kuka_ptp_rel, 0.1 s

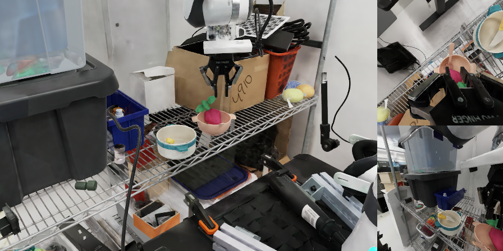R joints -2 36 -16 -99 11 129 11, 620 -177 158, -10 2 -100, 56 83 -3, 30. Camera -100 467 555, 72 -51 -47, -58 -81 0

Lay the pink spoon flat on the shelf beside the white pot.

PTP_REL {A1 0.16, A2 0.04, A3 -0.16, A4 0.01, A5 0.15, A6 -0.02, A7 -0.07}
GRIP(30.2)
